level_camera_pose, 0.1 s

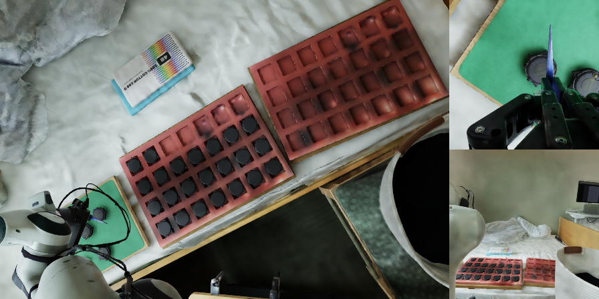R -676 1043 -120, 4 100 -2, -37 0 -93, 8. Camera 1137, -20 98 9, 98 20 0
R331761220504600498463500407008

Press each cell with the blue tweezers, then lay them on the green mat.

R331755216494600500483499401000
